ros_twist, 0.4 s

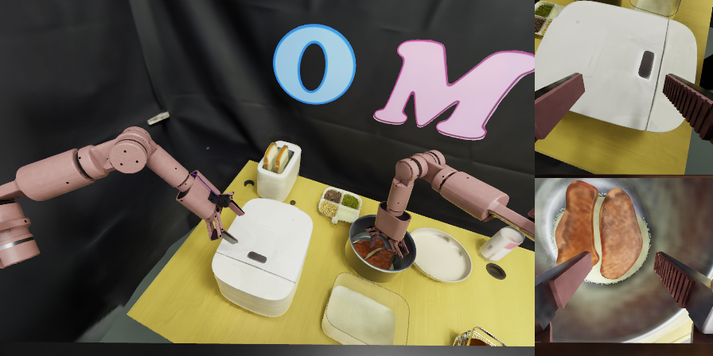R 468 -371 87, -15 -9 -99, -82 -55 17, 69. L 442 75 263, -7 -57 -82, -99 12 1, 81. Base. Camera 60 -1 841, 70 0 -71, 1 -100 0

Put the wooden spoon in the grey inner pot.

right_twist: {linear: {x: 0.008, y: 0.005, z: 0.055}, angular: {x: 0.00, y: 0.00, z: 0.00}}
right_gripper: {position: 0.070}
left_twist: {linear: {x: 0.000, y: 0.000, z: 0.000}, angular: {x: 0.00, y: 0.00, z: 0.00}}
left_gripper: {position: 0.081}
cmd_vel: {linear: {x: 0.000, y: 0.000}, angular: {z: 0.000}}
